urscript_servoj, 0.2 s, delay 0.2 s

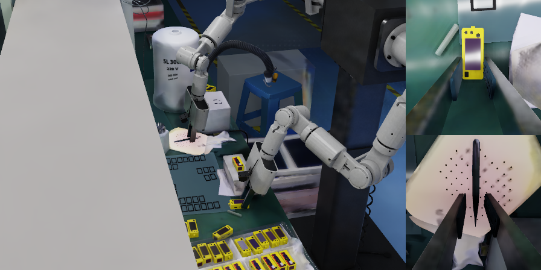R joints -11 96 -34 -34 101 62 38, 525 -253 27, 11 -12 -99, 9 -99 13, 24. L joints -104 -98 150 -94 8 96 -52, 436 158 20, 34 -3 -94, -11 -99 0, 24. Camera 848 1415 1064, -18 -84 -52, -98 22 0
servoj([-0.2002, 1.6723, -0.5963, -0.5975, 1.7696, 1.0776, 0.6559]) # right
rq_move(190) # right
servoj([-1.8146, -1.7137, 2.6118, -1.6342, 0.1412, 1.6724, -0.9149]) # left
rq_move(190) # left

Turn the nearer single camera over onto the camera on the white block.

servoj([-0.1821, 1.6673, -0.5943, -0.6182, 1.7727, 1.0866, 0.6636]) # right
servoj([-1.8179, -1.7232, 2.6055, -1.6524, 0.1427, 1.7005, -0.9056]) # left
rq_move(255) # left
